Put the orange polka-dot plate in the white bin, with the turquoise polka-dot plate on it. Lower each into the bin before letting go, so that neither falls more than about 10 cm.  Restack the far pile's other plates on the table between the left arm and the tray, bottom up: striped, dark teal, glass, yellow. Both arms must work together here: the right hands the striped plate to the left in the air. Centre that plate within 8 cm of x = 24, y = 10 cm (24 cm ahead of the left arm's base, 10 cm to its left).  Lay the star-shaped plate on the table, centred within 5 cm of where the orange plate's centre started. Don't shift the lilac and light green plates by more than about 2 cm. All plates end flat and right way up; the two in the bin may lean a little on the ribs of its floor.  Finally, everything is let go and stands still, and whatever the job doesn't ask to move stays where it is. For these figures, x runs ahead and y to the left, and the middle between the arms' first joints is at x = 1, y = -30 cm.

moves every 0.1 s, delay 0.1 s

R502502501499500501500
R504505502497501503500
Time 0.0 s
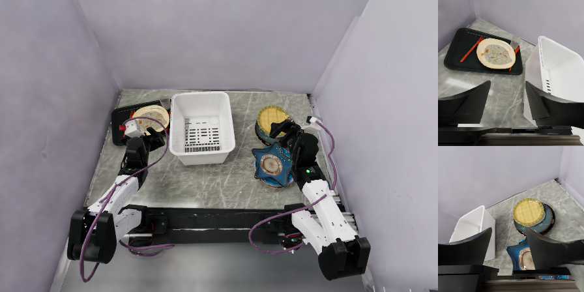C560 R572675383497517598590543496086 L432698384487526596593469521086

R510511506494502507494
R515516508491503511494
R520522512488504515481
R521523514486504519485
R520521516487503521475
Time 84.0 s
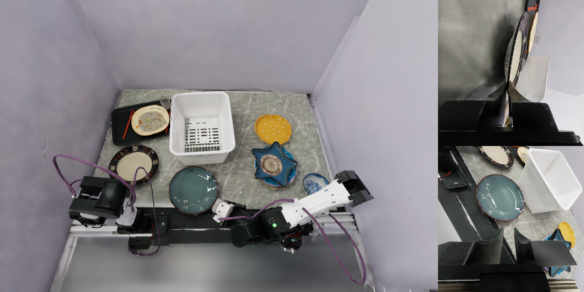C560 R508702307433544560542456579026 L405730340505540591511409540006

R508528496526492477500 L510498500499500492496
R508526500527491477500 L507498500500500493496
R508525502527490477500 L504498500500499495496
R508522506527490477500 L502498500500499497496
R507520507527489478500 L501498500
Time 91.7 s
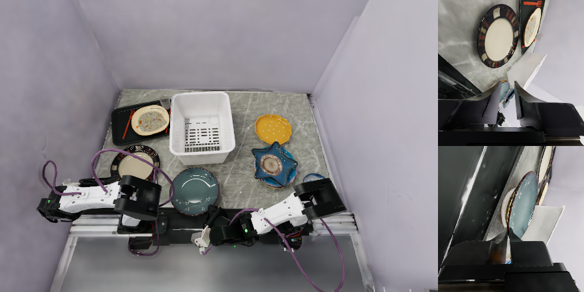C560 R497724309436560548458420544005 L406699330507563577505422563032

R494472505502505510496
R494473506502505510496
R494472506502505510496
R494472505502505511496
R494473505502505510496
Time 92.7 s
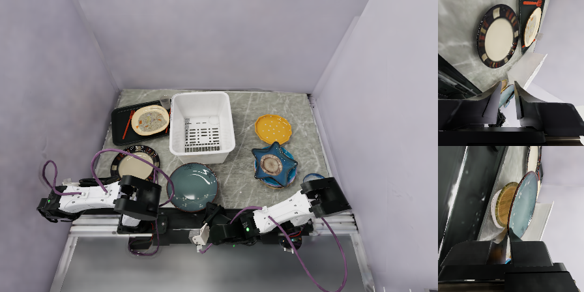C560 R495716310433554551467417544005 L406699330507563577505422563032

R501502500
R500503500
R500504499
R501504499
R501504499
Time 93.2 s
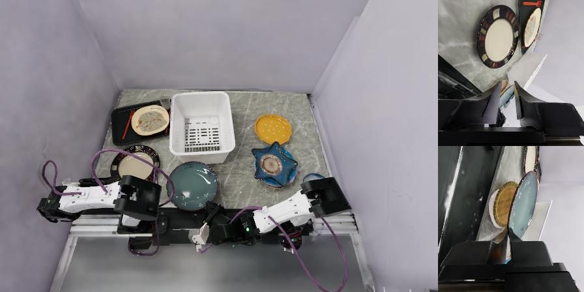C560 R494715310433552552469416544005 L406699330506563577506422563032

R501504499
R501504500
R501504500
R500498497500498499496
R499493495500497499496
R496477490500493498496
R494461486500490498496
R491440487500486499496
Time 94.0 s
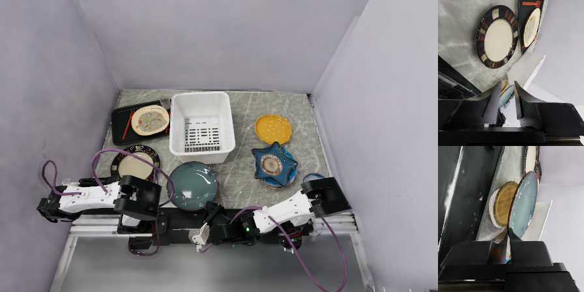C560 R495715310433553552467416544005 L406699331506563578506422562032

R489425489500483500496
R491427505500482498496
R495436519501482495496
R495457533501485493496
R494472535502487492496
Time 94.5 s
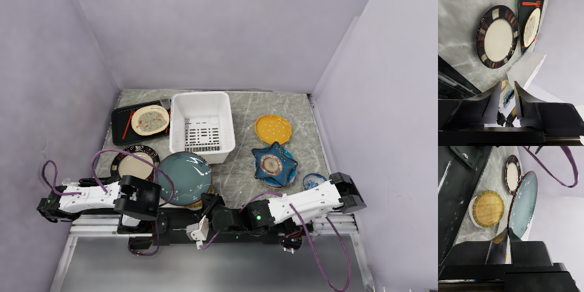C560 R491688313425550543467415540005 L406699331506563578506422562032

R489480530500486494496
R487485512499486496496
R479483512498486499496
R472482514498487501496
R466480522498488502496
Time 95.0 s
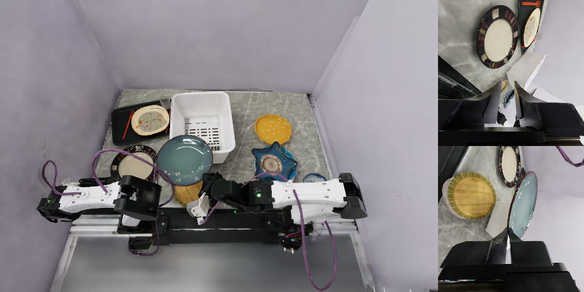C560 R491684327428555542458417537005 L406699331506563578506422562032

R471480518498490504496
R468479517499490505496
R463478514499489506496
R454476519499489506496
R461476515499490507496
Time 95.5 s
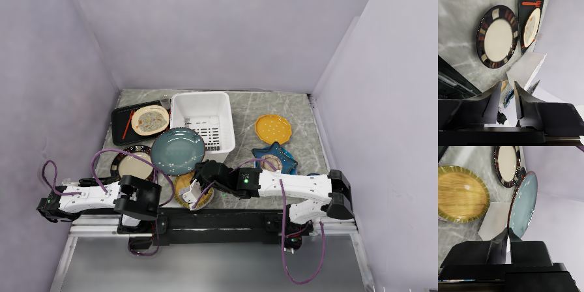C560 R483684338430559540454419538005 L406699331506563578506422562032

R460476514499491508496
R457477512499490508496
R448475515499490509496
R456476511499490508496
R457480509499491508496
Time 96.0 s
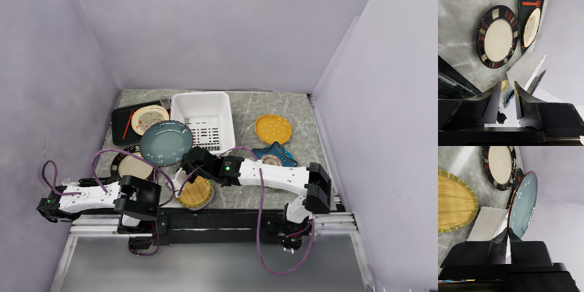C560 R471684347430560539453420538005 L406699331506563578506422562032

R455481507499490508496
R446481509499490509496
R455481506499490509496
R457487503499490508496
R456489502500490508496
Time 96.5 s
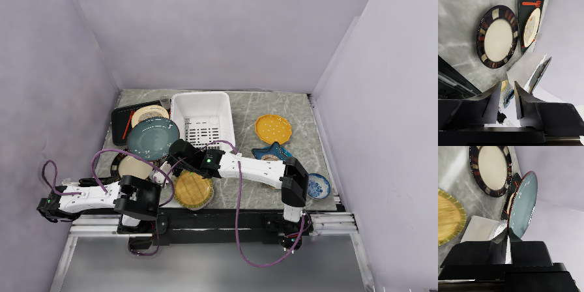C560 R458687353429560537452421537005 L406699331506563578506422562032

R447489503500489509496
R456486500500490509496
R458492496500489509496
R459495493500489510496
R451496493500488511496
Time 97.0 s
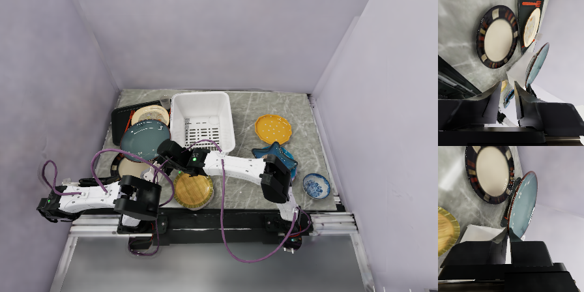C560 R448694356430563535449422537005 L406699331506563578506422562032

R450503490500487512496
R453507487500486512496
R457508483500486512496
R463495483500487513496
R466497481500487514496
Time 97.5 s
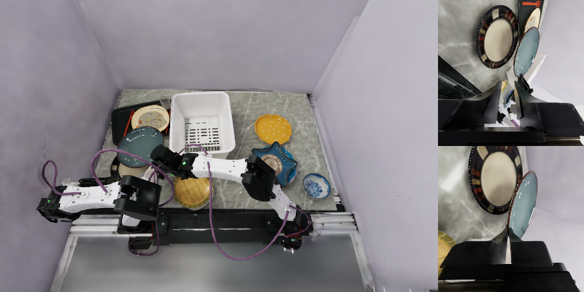C560 R439709357430564532446424535005 L406699331506563578506422562032

R470501481500487514496
R471509481500487513496
R475508482500488511496
R478513481499488509496
R481511481499488509496
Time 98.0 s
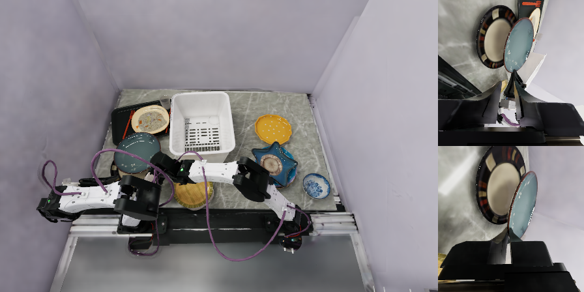C560 R435718354427562529447422533005 L406699331506563578506422562032

R480505482499488511496
R479501483500489512496
R479495484500489512496
R480492485500490511496
R480489485499490511496
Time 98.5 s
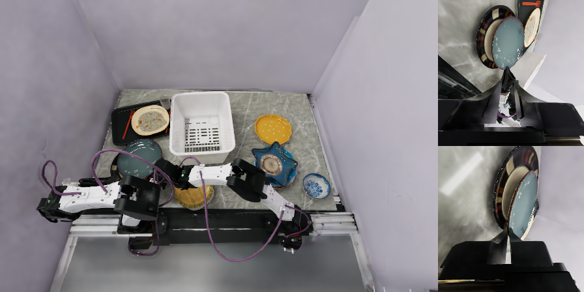C560 R435728353427563528446422532005 L406699331506563578506422562032

R481489486499490511496
R482492486499490510496
R483494486499490509496
R483493486499490508496
R485493486498490508496
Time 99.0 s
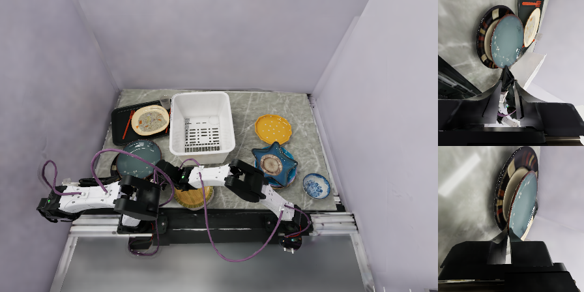C560 R434729353425560528447421530005 L406699331506563578506422562032

R486495486498490507496
R486494485498491507496
R486494485498491507496
R487493485497491507496
R487493485497491506496
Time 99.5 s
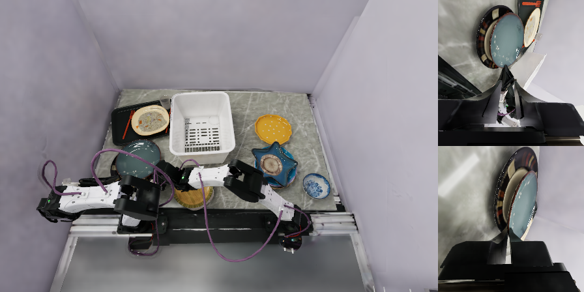C560 R433729353424559528448420529005 L406699331506563578506422562032

R487493485497491506496
R487493485497491506496
R488493486497491506496
R489493488498492505496
R491492491499494504496
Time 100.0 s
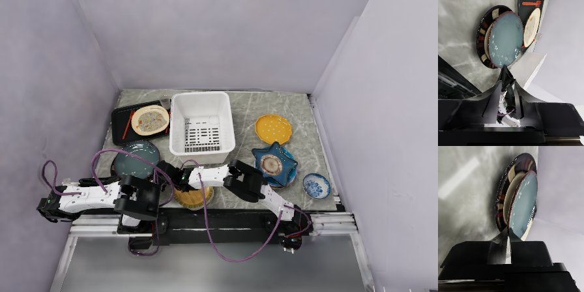C560 R432730351422558525449419529005 L406699331506563578506422562032

R493492495500496504496
R496493499500498503496
R498495501
R500497503
R502499503
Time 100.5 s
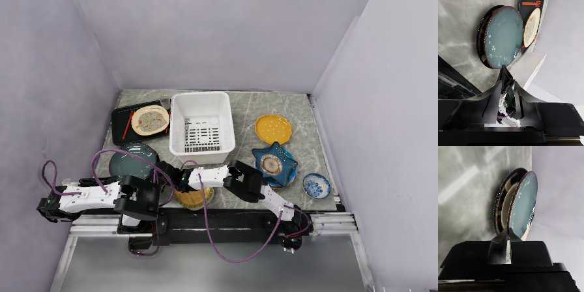C560 R430728348419555520451418528005 L406699331506563578506422562032

R502499503
R501499502
hold
R500501501
R499503500499500501496
R498506500498500502496
R497510500497500502496
R498513501497501502508
R498515501496501502500
R500513501496501501514
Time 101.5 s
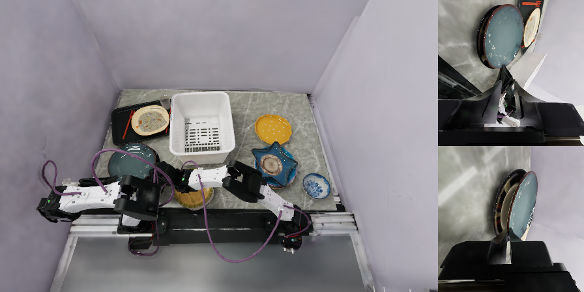C560 R428728348418553520453416527005 L406699331506563578506422562032

R502512500496501500506
R506516499496501497511
R509522498495501494500
R514523496494500493500
R518522494494500492500
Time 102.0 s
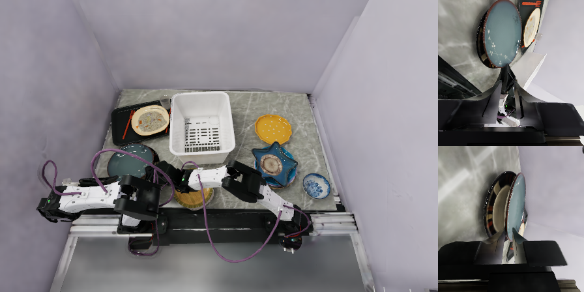C560 R426725349414546521459412525019 L406699331506563578506422562032

R523518492494500491500
R527509491494501492500
R527496491495501494500
R526485490495501495500
R520483492496501497500
